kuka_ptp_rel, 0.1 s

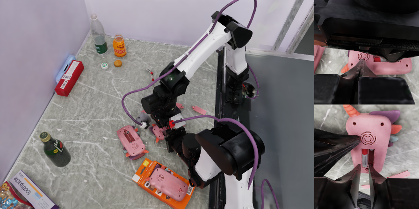R joints 45 115 83 -52 -4 3, 245 -38 45, 4 12 -99, 68 -73 -6, 17. L joints -48 114 20 81 -1 -1, 267 7 39, 67 -72 -21, -73 -68 0, 0. Camera 216 461 850, 10 -58 -81, -98 -19 1

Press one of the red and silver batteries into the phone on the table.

R: PTP_REL {A1 -0.04, A2 0.13, A3 -0.42, A4 0.61, A5 -0.09, A6 -0.03}
R: GRIP(0.0)
